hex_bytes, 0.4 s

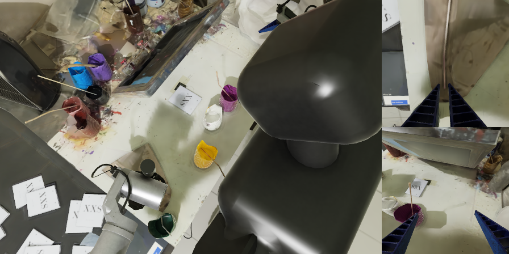R 239 718 585, -80 57 19, 24 1 97, 103. L -153 896 92, -14 99 10, 55 0 84, 17. Camera 958, 0 94 35, 100 0 0

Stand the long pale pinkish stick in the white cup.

8008008008008008000007FE802843800800800D48
